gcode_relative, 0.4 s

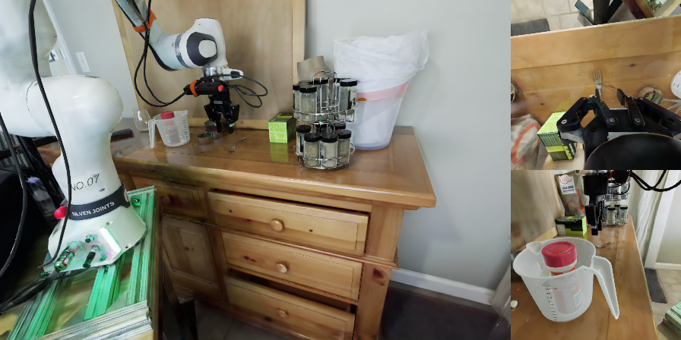R 370 275 76, 1 1 -100, -66 75 0, 45. Camera 217 -590 350, 25 85 -46, 94 -32 -10

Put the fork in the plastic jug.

G91 G1 X1.0 Y-12.8 Z-3.8 A-0.8 B0.4 C3.4 S45.0
